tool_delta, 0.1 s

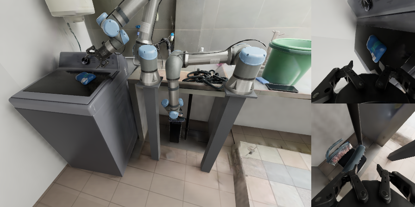R 191 994 991, 45 87 20, 41 0 -91, 66. L -471 304 873, -86 50 -8, 49 86 14, 87. Camera 540, -3 62 79, 100 4 0

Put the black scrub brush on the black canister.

R500505494502501495500 L500500500500500500499
